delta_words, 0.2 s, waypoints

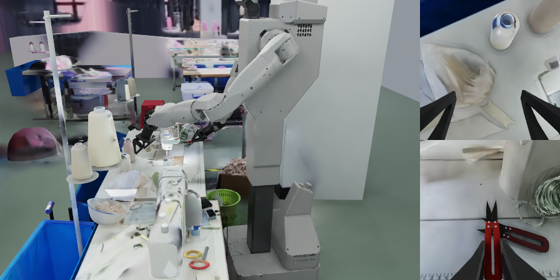R -109 833 2278, -82 57 -2, -2 0 100, 18. L -371 721 1828, -42 89 17, 39 1 92, 81. Base. Camera 879, 0 34 94, 100 0 0

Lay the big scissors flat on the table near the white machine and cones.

R left 18 down 5 near 13 tipaway 2 cw 2 tipleft 3 close 18 L right 31 up 6 near 27 ccw 2 tipleft 1 open 1 B500500500
